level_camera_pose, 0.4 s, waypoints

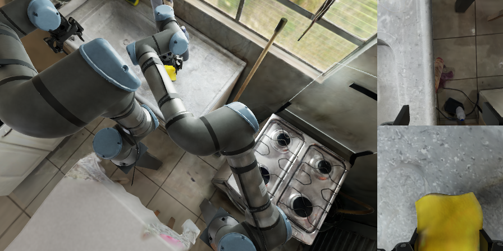R -99 851 535, -2 98 -21, -100 0 10, 68. L -498 678 550, -1 100 2, -63 1 -77, 88. Camera 1821, 0 96 27, 100 0 0
R475713384498598479400500510068 L376669388499600502437501423088

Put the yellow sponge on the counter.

R475721384498598479400500509028 L375669387499600502437501423088
